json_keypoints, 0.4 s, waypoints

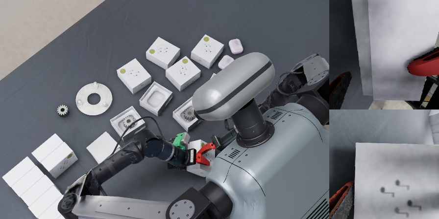R 155 1 62, 18 80 -57, 45 46 77, 88. L 158 50 79, -48 -45 -76, -53 -54 65, 91. Camera -81 399 1390, 32 -28 -90, -66 -75 0
{"right": {"points": [134.1, -94.7, 130.8, 131.1, -23.3, 20.4, 179.1, 25.8, 103.3]}, "left": {"points": [215.2, 104.1, 170.1, 128.7, 20.2, 115.8, 187.4, 80.6, 42.9]}}

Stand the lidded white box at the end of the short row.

{"right": {"points": [133.9, -94.6, 130.8, 140.1, -13.7, 36.4, 169.6, 16.5, 87.4]}, "left": {"points": [211.1, 97.9, 167.4, 124.9, 14.1, 112.1, 184.7, 74.5, 39.8]}}
